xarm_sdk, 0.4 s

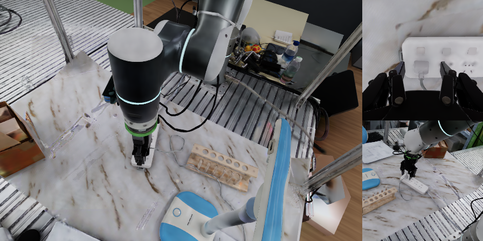R 594 -9 46, -1 0 -100, -92 -40 1, 57. Camera 850 205 692, -57 -22 -79, -49 86 12
arm.set_servo_cartesian([594.1, -9.0, 46.4, 179.7, 0.3, -66.4])
arm.set_gripper_position(504)

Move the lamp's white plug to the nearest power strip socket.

arm.set_servo_cartesian([596.0, -8.7, 47.4, 179.9, 0.3, -66.6])
arm.set_gripper_position(473)
